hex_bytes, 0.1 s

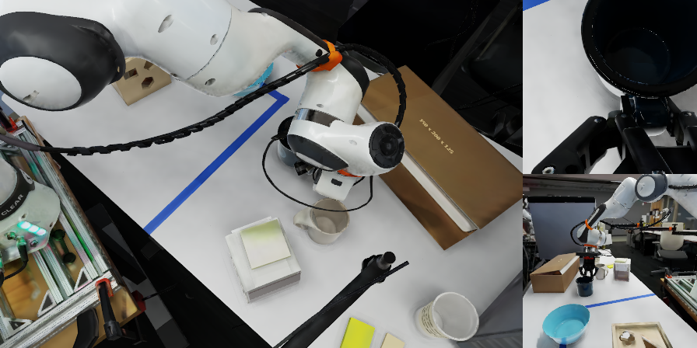R 119 789 441, -21 88 42, 90 0 45, 33. Camera 842, 0 89 46, 100 0 0

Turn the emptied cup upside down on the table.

804803800800800800FFB
